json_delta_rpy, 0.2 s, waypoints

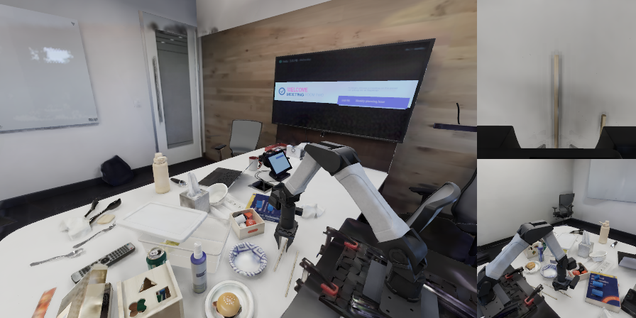R 357 -80 24, -1 -8 -100, -97 -23 3, 29. Camera 87 534 648, 62 -71 -34, -75 -66 3

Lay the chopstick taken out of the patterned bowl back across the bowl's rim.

{"arm": {"position": {"x": 2.0, "y": -0.9, "z": -8.6}, "rotation": {"roll": -0.2, "pitch": -0.6, "yaw": 0.1}}}
